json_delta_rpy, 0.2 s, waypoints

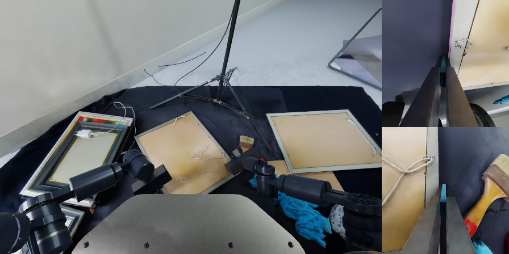R 600 -231 21, 56 18 -80, 49 -86 15, 0. L 405 129 18, -15 -25 -95, 55 -83 13, 0. Base. Camera 152 -1 904, 59 -1 -81, 0 -100 1

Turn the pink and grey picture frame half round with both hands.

{"right": {"position": {"x": 6.6, "y": 0.5, "z": 0.1}, "rotation": {"roll": -0.5, "pitch": -1.6, "yaw": 0.9}}, "left": {"position": {"x": -0.7, "y": -6.8, "z": 0.2}, "rotation": {"roll": -0.7, "pitch": 0.5, "yaw": 1.2}}, "base": {"forward": -0.1, "left": 0.1, "turn_left": 0.0}}
